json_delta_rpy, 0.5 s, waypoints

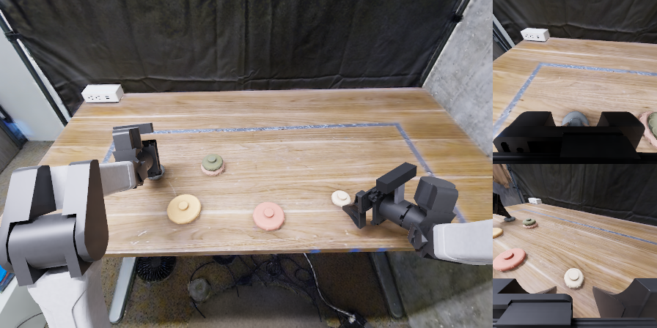R 402 -252 43, 82 43 -38, 48 -88 3, 74. L 561 323 32, 82 11 -56, 13 -99 0, 23. Camera 15 49 626, 68 -2 -73, -4 -100 -1

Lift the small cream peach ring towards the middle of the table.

{"right": {"position": {"x": 0.1, "y": 0.0, "z": 0.1}}, "left": {"position": {"x": 5.4, "y": -1.9, "z": 48.3}, "rotation": {"roll": 0.6, "pitch": -4.8, "yaw": -0.5}, "grip": 0.00}}
